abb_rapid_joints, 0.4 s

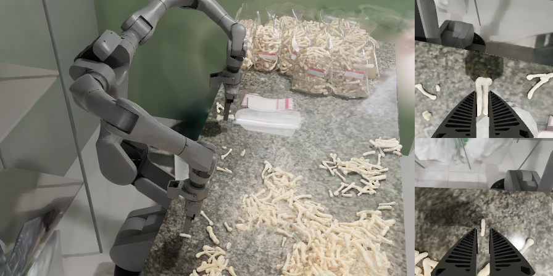R joints 40 -47 -156 -96 -22 55 33, 382 -315 50, -17 -1 -99, -6 100 0, 26. L joints -52 66 161 -103 16 -50 -45, 368 343 77, -8 -10 -99, -22 97 -8, 25. Camera 775 -1494 1481, -20 75 -63, 97 26 0
T_ROB_R: MoveAbsJ [40.3,-47.0,-155.9,-95.6,-22.4,54.7,32.9], vmax, fine, tool0;
T_ROB_R: g_MoveTo 26.3;
T_ROB_L: MoveAbsJ [-52.5,65.7,161.2,-102.8,16.5,-50.1,-45.5], vmax, fine, tool0;
T_ROB_L: g_MoveTo 24.7;

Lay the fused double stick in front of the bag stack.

T_ROB_R: g_MoveTo 28.0;
T_ROB_L: MoveAbsJ [-52.8,68.5,162.7,-97.2,26.0,-63.2,-43.3], vmax, fine, tool0;
T_ROB_L: g_MoveTo 23.5;
